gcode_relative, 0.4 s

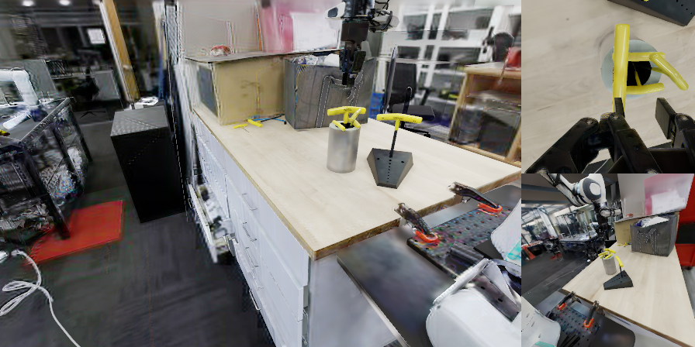R 561 -22 290, -3 6 -100, -95 31 4, 36. Camera -114 562 445, 82 -32 -48, -40 -92 -6

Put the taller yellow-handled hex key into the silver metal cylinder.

G91 G1 X0.0 Y0.4 Z0.4 A0.2 B0.0 C-0.1 S35.7
